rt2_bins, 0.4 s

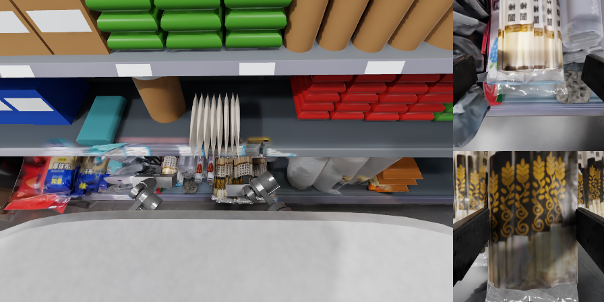R 437 -57 163, 42 0 -91, 0 -100 1, 68. L 502 330 165, 57 0 -82, 0 -100 0, 90. Base. Camera 62 -1 1122, 52 3 -86, 2 -100 -3

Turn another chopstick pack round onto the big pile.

0 130 131 121 129 128 128 126 134 127 118 128 128 128 20 128 128 128
